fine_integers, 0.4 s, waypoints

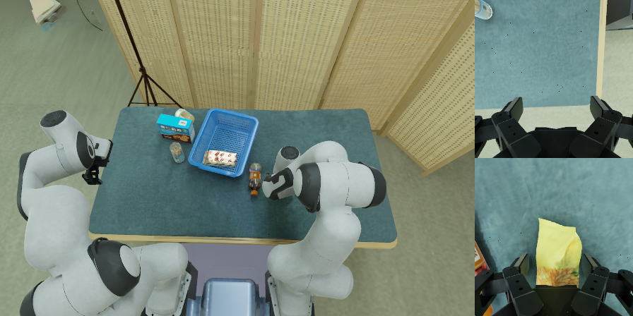R 414 -213 24, 0 0 -100, -26 -97 0, 68. L 325 484 318, 0 0 -100, -100 1 0, 85. Camera -120 -33 1264, 48 2 -88, 4 -100 0
41411,-21331,2415,31147,-4087,-44,6772,32524,48374,31840,-22061,22361,36,8496

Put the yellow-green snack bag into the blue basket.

41542,-21363,2507,31133,-4085,9,4078,32521,48369,31833,-21958,22310,85,8496
